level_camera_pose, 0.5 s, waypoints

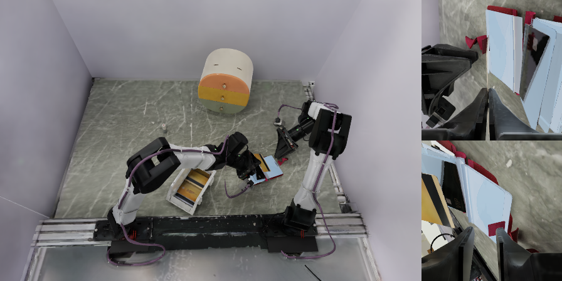R 324 901 474, -74 61 -29, 57 79 22, 23. L 228 864 414, 85 52 -9, -53 82 -21, 1. Camera 938, 4 86 51, 100 -4 0
R581725368426561471557579522023 L557716353585552491447582479001

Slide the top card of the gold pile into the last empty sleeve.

R581725368427561471557579522024 L558715353587548491451586482000
